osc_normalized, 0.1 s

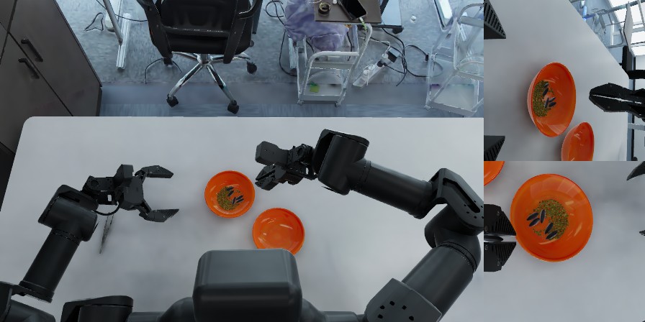R 426 -66 86, 8 46 -88, 99 -15 1, 8. L 401 175 63, 17 -85 -50, -98 -19 0, 108. Camera 11 3 1150, 41 -1 -91, -2 -100 0

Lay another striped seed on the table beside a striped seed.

[0.026, -0.051, -0.031, 0.002, -0.002, -0.147, 0.94, 0.000, 0.000, 0.000, 0.000, 0.000, 0.000, -1.00]
